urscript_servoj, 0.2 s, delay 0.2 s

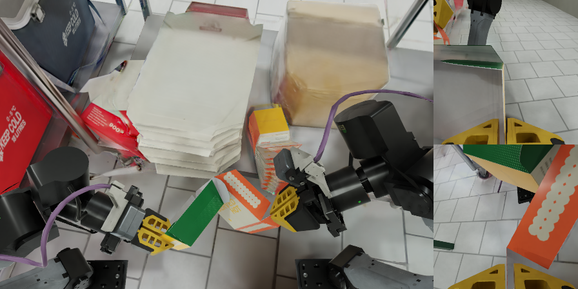R joints 36 67 98 -90 -53 -25, 73 -113 394, -22 83 -52, 92 0 -40, 1. L joints -51 52 63 -33 58 15, 37 61 376, -36 -91 -20, -93 35 7, 1. Camera -34 -18 875, 43 0 -90, -1 -100 0
servoj([0.6369, 1.1736, 1.7130, -1.5663, -0.9194, -0.4376]) # right
rq_move(251) # right
servoj([-0.8926, 0.9020, 1.0951, -0.5802, 1.0165, 0.2625]) # left
rq_move(251) # left

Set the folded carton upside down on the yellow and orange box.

servoj([0.6247, 1.1782, 1.7143, -1.5790, -0.9269, -0.4584]) # right
rq_move(255) # right
servoj([-0.8926, 0.9007, 1.0951, -0.5827, 1.0165, 0.2625]) # left
rq_move(255) # left
